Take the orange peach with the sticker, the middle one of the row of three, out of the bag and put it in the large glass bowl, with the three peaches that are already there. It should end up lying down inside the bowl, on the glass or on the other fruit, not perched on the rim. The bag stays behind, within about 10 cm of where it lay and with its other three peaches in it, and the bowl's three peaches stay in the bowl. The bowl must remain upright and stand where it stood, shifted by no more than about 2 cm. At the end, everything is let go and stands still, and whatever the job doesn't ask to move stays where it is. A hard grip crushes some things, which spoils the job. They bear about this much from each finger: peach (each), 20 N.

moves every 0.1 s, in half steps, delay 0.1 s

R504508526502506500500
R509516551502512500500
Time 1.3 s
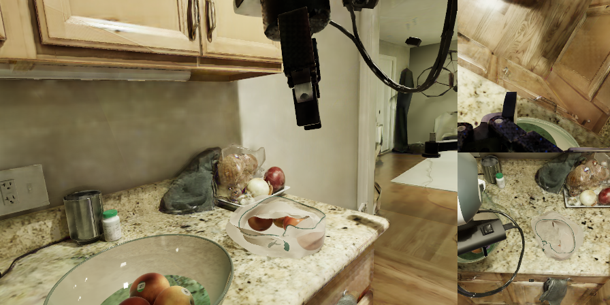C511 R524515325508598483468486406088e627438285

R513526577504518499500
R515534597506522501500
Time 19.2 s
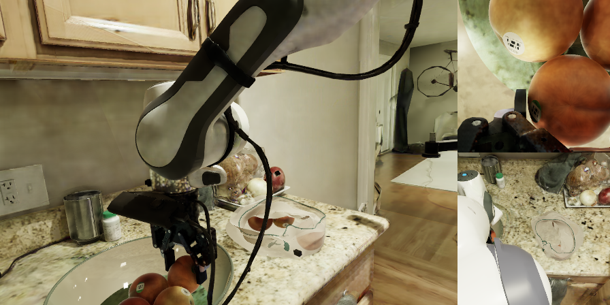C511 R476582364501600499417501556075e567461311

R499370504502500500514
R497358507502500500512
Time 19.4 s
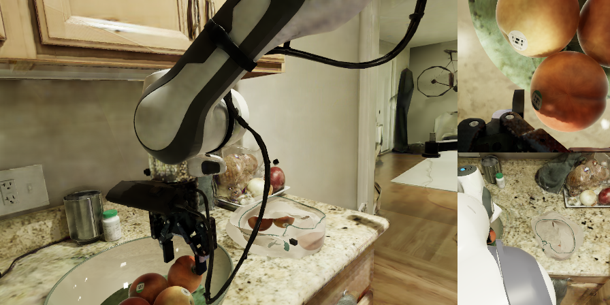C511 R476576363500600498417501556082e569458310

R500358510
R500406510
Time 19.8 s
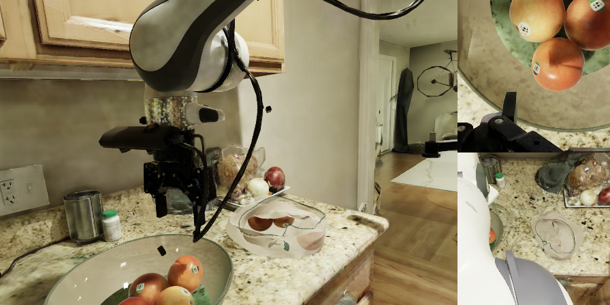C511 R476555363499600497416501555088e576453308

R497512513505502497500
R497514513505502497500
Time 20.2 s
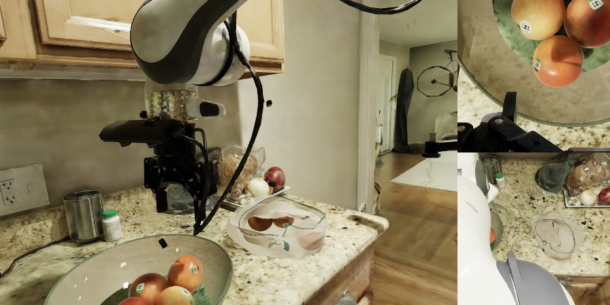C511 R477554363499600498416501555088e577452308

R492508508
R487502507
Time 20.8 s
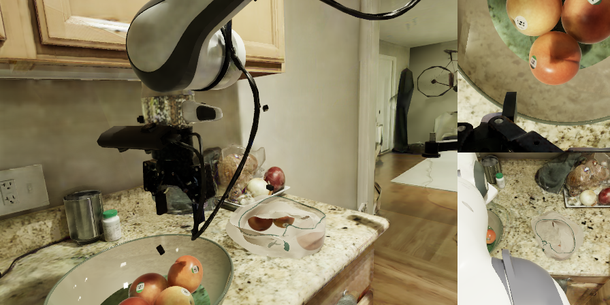C511 R476555364501600500417501556088e575453308

hold
hold
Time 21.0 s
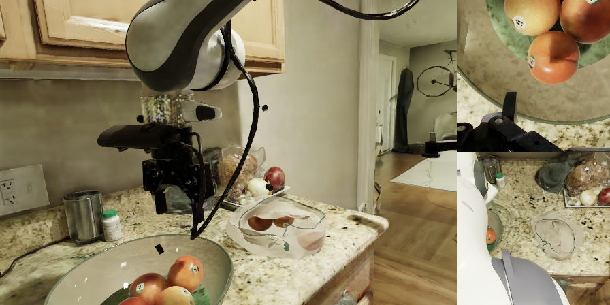C511 R475555364501600500417501556088e575453308

hold
hold
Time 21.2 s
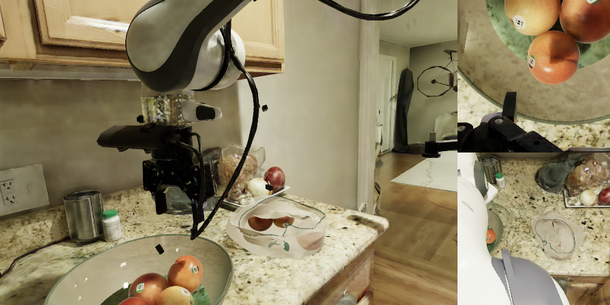C511 R475555364501600500417501556088e575453308

hold
hold
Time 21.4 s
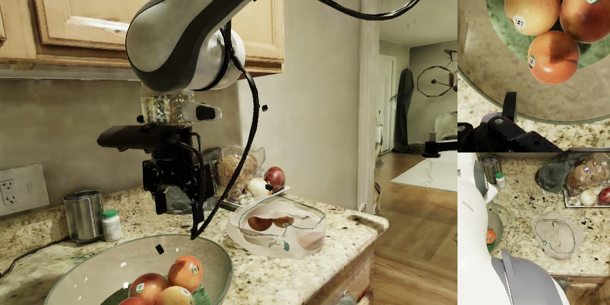C511 R475555364501600500417501556088e575453308

hold
hold
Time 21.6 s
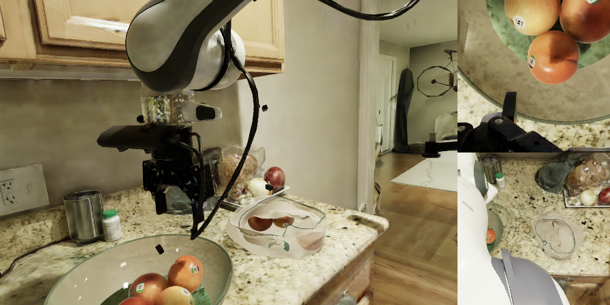C511 R475555364501600500417501556088e575453308

hold
hold
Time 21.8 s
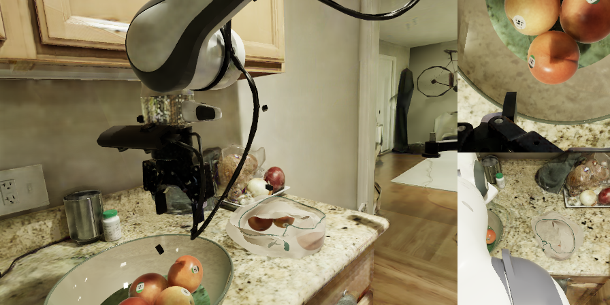C511 R475555364501600500417501556088e575453308

hold
hold
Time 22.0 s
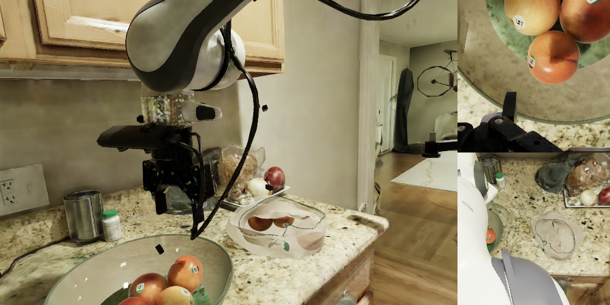C511 R475555364501600500417501556088e575453308

done
